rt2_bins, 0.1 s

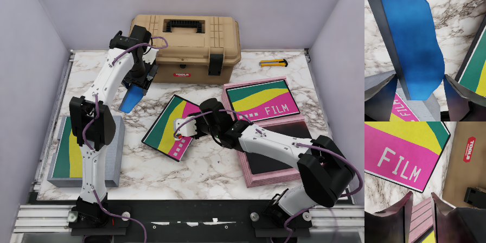R 326 -41 126, 57 49 -65, 71 11 70, 28. L 435 193 159, 28 0 -96, -35 -93 -11, 65. Camera -156 25 960, 49 0 -87, 0 -100 0

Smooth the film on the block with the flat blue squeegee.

0 135 112 135 135 136 114 148 130 141 126 137 133 97 113
